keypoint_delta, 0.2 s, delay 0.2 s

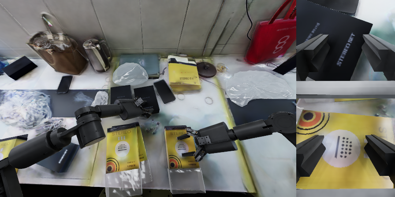R 141 567 65, -68 73 -9, -15 -1 99, 58. L -15 571 269, 54 74 41, 59 2 -81, 50. Camera 635, -2 87 49, 100 3 0

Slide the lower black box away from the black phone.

R523502481502503497502502506 L508500483503501492498503500
